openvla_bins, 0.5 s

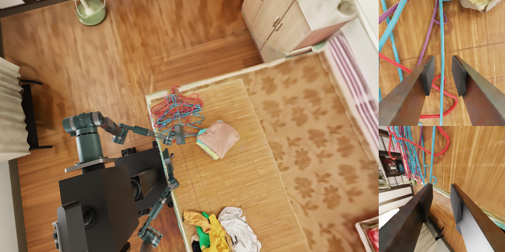R -187 206 1306, -23 -56 79, 21 77 61, 25. L -40 85 1348, 30 13 95, 15 97 -18, 24. Camera 1401, 0 -17 -99

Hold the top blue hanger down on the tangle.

128 128 128 128 128 128 75 138 131 153 129 129 129 0
